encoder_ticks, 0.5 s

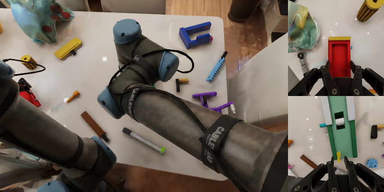R joints -31 -111 -95 -62 95 52, 419 159 123, -3 5 -100, 11 -99 -5, 39. L joints -27 -105 -120 -37 89 10, 368 704 55, 11 14 -98, 79 -62 0, 70. Camera 84 12 758, 45 15 -88, 16 -98 -8
1691,780,965,1339,3124,2639,39,1735,858,684,1630,3064,2164,70

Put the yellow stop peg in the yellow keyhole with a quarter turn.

1715,793,953,1322,3096,2561,38,1735,858,684,1630,3064,2164,30
